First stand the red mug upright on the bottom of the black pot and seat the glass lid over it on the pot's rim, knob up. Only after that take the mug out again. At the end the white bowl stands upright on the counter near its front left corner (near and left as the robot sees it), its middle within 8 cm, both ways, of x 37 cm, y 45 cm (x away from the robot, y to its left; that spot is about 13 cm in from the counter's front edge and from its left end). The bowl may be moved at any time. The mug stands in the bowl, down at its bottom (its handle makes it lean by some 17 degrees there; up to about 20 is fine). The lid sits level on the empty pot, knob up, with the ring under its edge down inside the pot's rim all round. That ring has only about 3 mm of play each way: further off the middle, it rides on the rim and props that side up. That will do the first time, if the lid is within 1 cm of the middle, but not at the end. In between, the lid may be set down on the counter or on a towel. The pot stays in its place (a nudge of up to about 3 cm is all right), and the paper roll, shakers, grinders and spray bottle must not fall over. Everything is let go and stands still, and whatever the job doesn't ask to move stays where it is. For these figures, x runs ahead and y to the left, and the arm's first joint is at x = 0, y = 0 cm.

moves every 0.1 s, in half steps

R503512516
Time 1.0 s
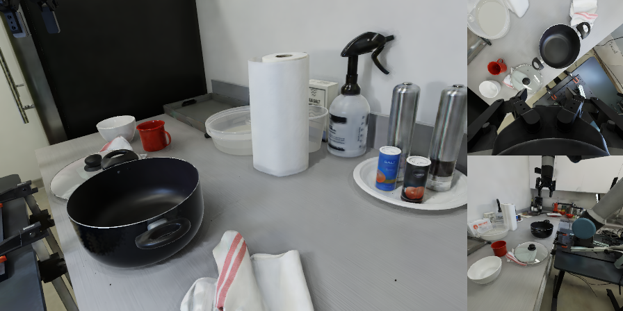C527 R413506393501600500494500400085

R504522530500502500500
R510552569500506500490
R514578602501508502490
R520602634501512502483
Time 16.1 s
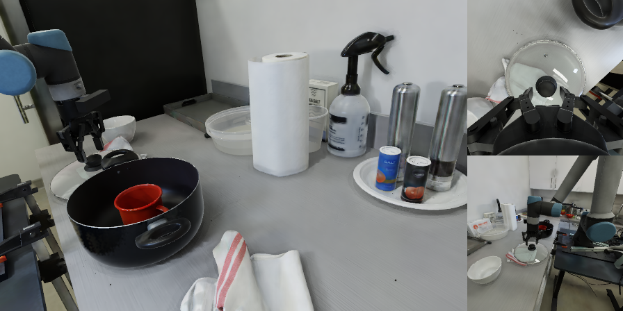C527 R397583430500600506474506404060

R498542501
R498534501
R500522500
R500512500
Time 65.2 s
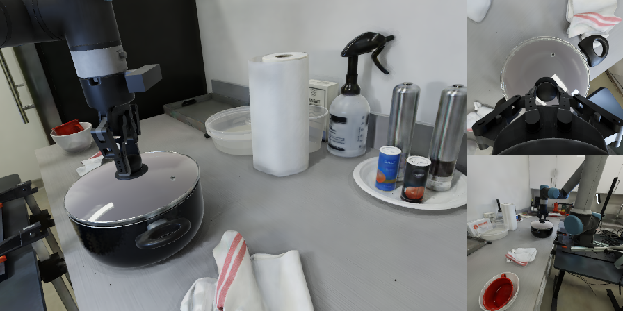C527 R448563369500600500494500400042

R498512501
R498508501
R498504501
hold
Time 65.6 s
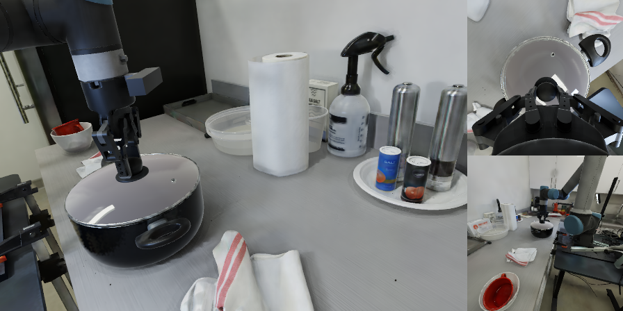C527 R448564369500600500494500400042

hold
hold
R498500501501500502520
R500502500501500502520
R500502500501500502520
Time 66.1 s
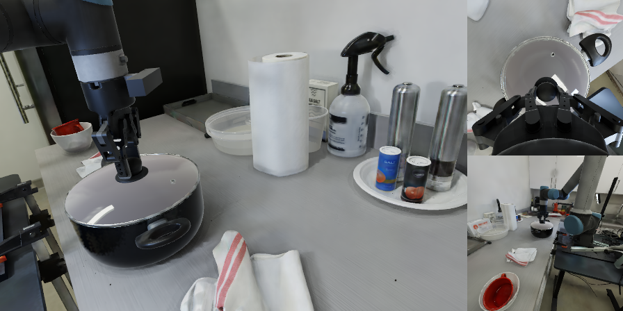C527 R447564369500600500494500400042

R500502500500500500520
R502480499500500500519
R502460499
R502428499
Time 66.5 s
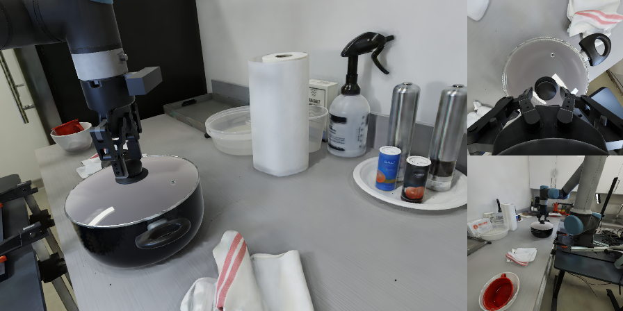C527 R447563369499600500494500400062

R502400499
R502388499
R502384499
R500400500
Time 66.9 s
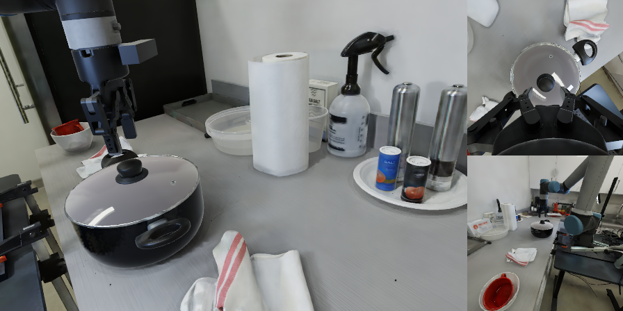C527 R448551369499600500494500400062

R500414500
R500436500
R500450500
R500466500
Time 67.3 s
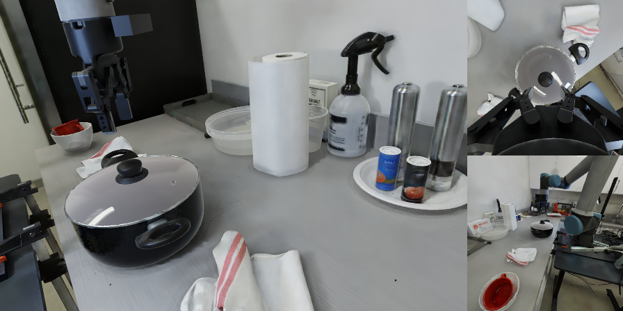C527 R447542369499600500494500400062

R500478500
R500486500
R500492500
R500496500
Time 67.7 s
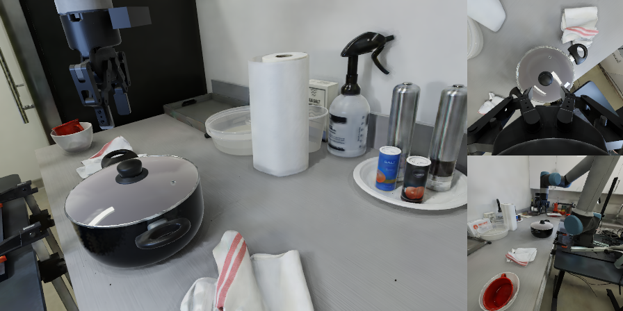C527 R447540369499600500494500400062

hold
hold
hold
hold
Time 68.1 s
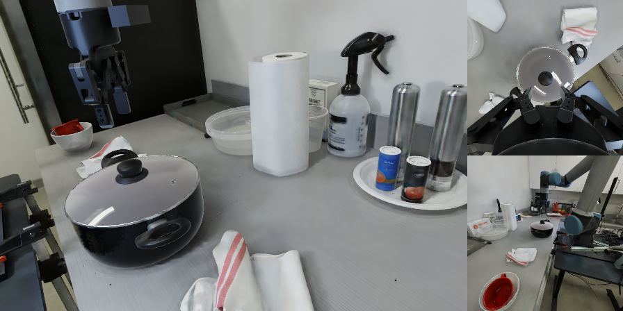C527 R447540369500600500494500400062

hold
hold
hold
hold
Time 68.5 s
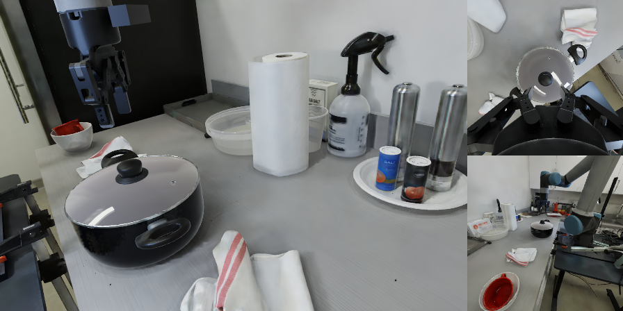C527 R448540369500600500494500400062

hold
hold
hold
hold
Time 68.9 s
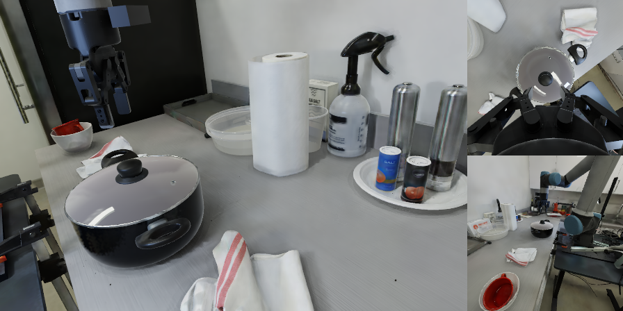C527 R448540369500600500494500400062

done
